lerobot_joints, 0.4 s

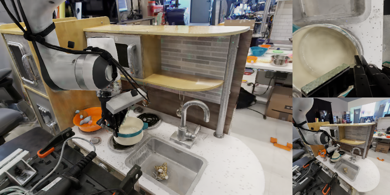R joints 6 43 5 -125 -19 166 -59, 500 114 80, -3 -2 -100, -100 7 2, 3. Camera 182 -316 502, 67 57 -47, 62 -78 -6
{"j1.pos": 5.6, "j2.pos": 43.3, "j3.pos": 4.8, "j4.pos": -124.8, "j5.pos": -18.7, "j6.pos": 165.7, "j7.pos": -59.0, "grip.pos": 4}

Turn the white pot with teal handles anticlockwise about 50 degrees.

{"j1.pos": 2.5, "j2.pos": 42.5, "j3.pos": 6.1, "j4.pos": -128.5, "j5.pos": -27.2, "j6.pos": 170.1, "j7.pos": -71.7, "grip.pos": 0}
